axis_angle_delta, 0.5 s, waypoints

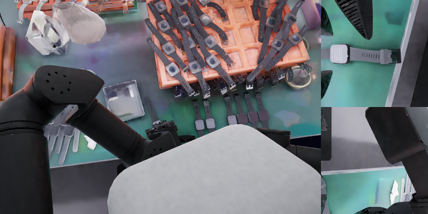R 159 -10 64, 3 81 -58, 100 -2 3, 92. L 282 17 53, 31 7 -95, -22 98 0, 52. Camera 150 30 886, 25 -3 -97, -14 -99 0

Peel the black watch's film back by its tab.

right position: 3.0 -2.1 -1.3; rotation: 0.27 0.06 -0.96 13.8
left position: 0.0 0.0 0.0; rotation: 0.43 0.35 0.83 0.1; gripper: 5.2
